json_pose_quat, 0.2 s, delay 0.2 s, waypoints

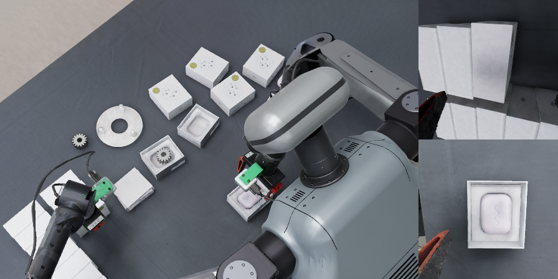R 198 -4 114, 1 32 -95, 100 -1 1, 91. L 419 374 145, 25 1 -97, -97 -6 -25, 91. Camera -81 399 1390, 32 -28 -90, -66 -75 0
{"right": {"position": [0.198, -0.004, 0.114], "rotation": [0.111, -0.699, -0.696, -0.120], "gripper": 0.091}, "left": {"position": [0.419, 0.374, 0.145], "rotation": [0.091, -0.722, 0.680, -0.087], "gripper": 0.091}}

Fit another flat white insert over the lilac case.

{"right": {"rotation": [0.116, -0.694, -0.701, -0.118]}, "left": {"rotation": [0.091, -0.719, 0.683, -0.088]}}
